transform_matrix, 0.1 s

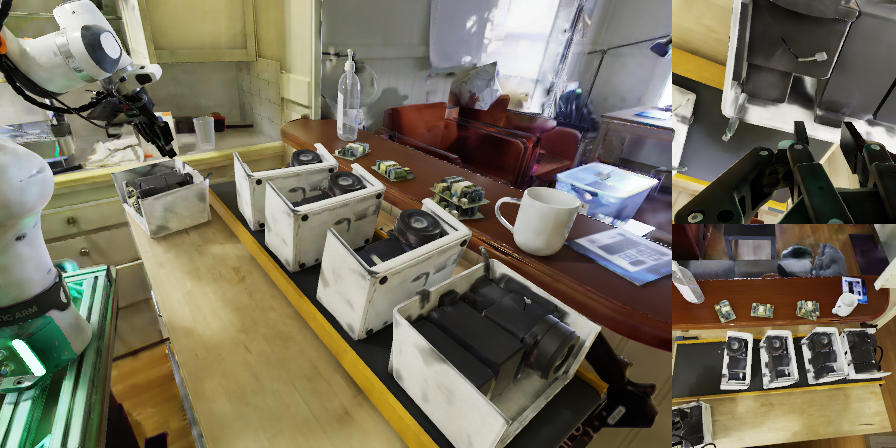R 226 393 187, 33 10 -94, -55 83 -11, 31. Camera 313 -607 496, 32 81 -49, 94 -35 3
matrix: -0.765 -0.551 0.333 0.226 -0.552 0.828 0.102 0.393 -0.332 -0.106 -0.937 0.187; gripper: 0.031

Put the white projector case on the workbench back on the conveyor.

matrix: -0.970 -0.128 0.207 0.247 -0.127 0.992 0.021 0.399 -0.208 -0.006 -0.978 0.188
